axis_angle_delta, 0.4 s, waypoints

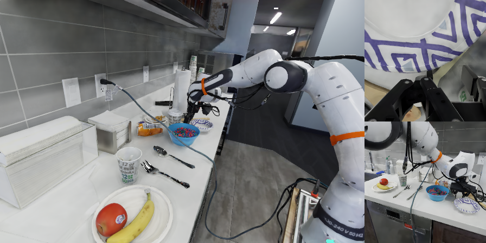R 749 -209 20, 23 7 -97, -27 96 1, 44. Camera 202 643 491, 51 -76 -40, -79 -60 11

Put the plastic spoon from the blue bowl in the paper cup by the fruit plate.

position: -0.6 0.2 -1.1; rotation: -0.17 0.35 -0.92 7.2; gripper: 4.4
